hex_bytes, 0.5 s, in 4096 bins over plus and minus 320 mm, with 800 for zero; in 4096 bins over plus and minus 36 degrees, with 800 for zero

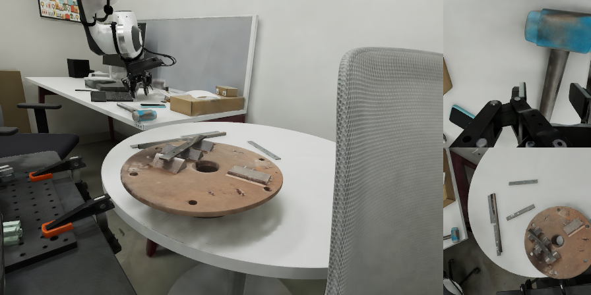R -355 190 1143, 8 95 31, -69 28 -67, 48. Camera 298, 3 34 94, 100 -9 0

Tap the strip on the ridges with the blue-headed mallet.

7C185991381083089E6E6
